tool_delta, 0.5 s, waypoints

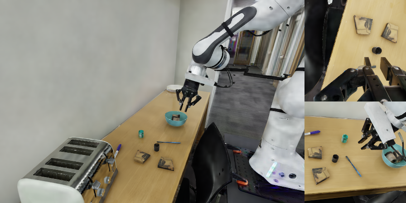R 168 333 753, -27 94 -22, -96 -24 13, 24. Camera 607, 1 37 93, 100 -2 0

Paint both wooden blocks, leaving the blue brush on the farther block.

R442495575479504576501
